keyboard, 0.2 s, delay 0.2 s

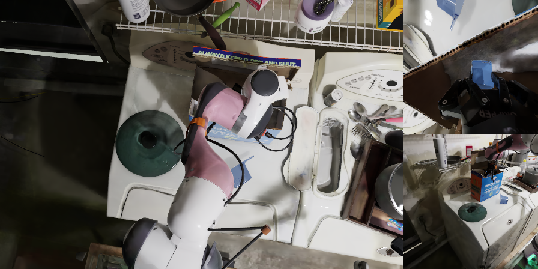R 158 1234 380, 2 99 15, -85 -6 52, 58. Camera 1401, 0 98 22, 100 0 0

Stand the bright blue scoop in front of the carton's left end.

> x40
